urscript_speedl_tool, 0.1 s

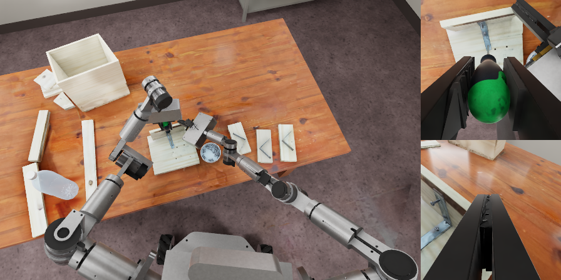R -119 1063 525, -71 46 54, 54 -15 83, 0. L -166 946 452, 2 100 1, 99 -2 13, 25. Camera 1172, 1 92 38, 100 -1 0

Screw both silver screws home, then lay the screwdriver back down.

speedl(in_tool([0.000, 0.000, 0.000, 0.00, 0.00, 0.00]), a=5) # right
rq_move(255) # right
speedl(in_tool([-0.005, 0.002, 0.001, 0.03, -0.06, 2.02]), a=5) # left
rq_move(255) # left
